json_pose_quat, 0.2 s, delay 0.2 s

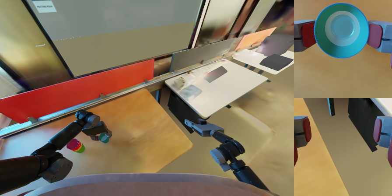R 529 -398 206, 72 2 -69, 1 -100 -1, 105. L 441 389 70, 7 2 -100, 21 -98 0, 61. Base. Camera 78 2 971, 69 0 -73, 0 -100 0
{"right": {"position": [0.529, -0.398, 0.206], "rotation": [0.007, -0.919, -0.005, -0.394], "gripper": 0.105}, "left": {"position": [0.441, 0.389, 0.070], "rotation": [0.004, -0.994, -0.107, -0.038], "gripper": 0.061}, "base": [0.000, 0.000, 0.000]}

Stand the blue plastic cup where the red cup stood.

{"left": {"position": [0.423, 0.397, 0.099], "rotation": [0.001, -0.994, -0.104, -0.040], "gripper": 0.011}}
